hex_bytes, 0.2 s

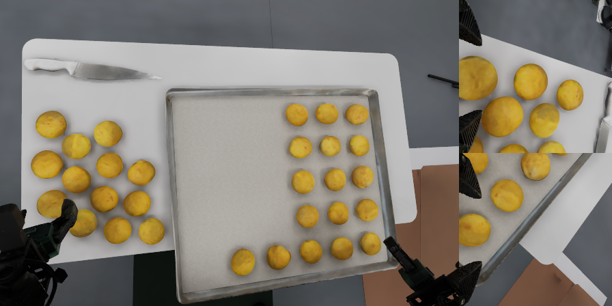R 659 733 -168, 35 87 36, 72 0 -69, 83. L -265 800 -38, -16 83 54, 96 1 28, 84. Camera 857, 22 97 12, 97 -23 0

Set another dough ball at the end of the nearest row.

80080080080080080021E78B8008CE800800800208
